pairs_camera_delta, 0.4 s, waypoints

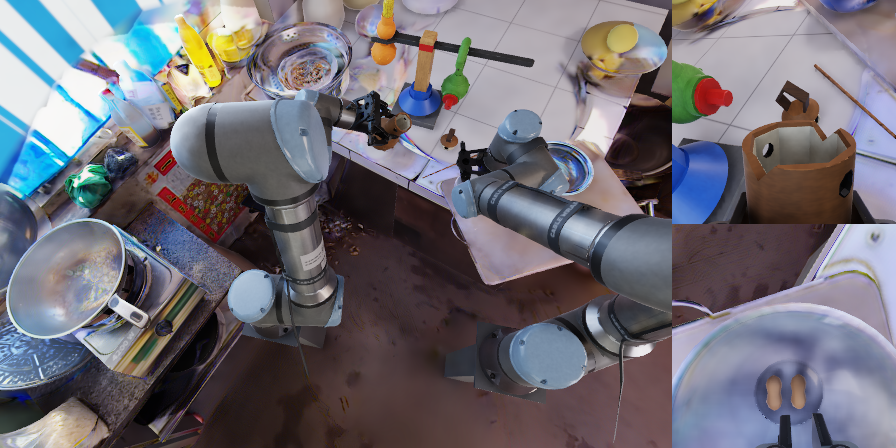R 422 -99 996, 12 34 93, 3 -94 34, 16. L 177 -293 1029, 84 4 55, -1 100 -6, 58. Camera 973, -11 -41 -91

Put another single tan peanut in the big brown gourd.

R: position x=-9 y=+3 z=+17 rotation rx=-0.1 ry=-0.3 rz=-0.7 grip=-1 | L: position x=+0 y=+0 z=+0 grip=-40
